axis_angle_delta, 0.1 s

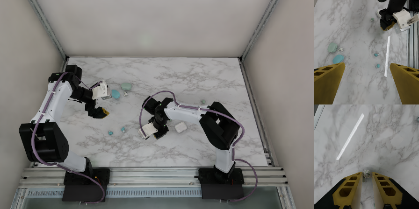R 200 -1 35, -12 21 -97, 82 57 2, 22. L 284 217 187, 9 -62 -78, -99 -15 1, 94. Camera -164 1 956, 50 -1 -86, -1 -100 1

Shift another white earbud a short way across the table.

right position: 0.5 0.0 -1.8; rotation: -0.30 -0.02 -0.95 1.2; gripper: 1.8
left position: 0.0 0.0 0.0; rotation: -0.18 -0.98 0.10 0.1
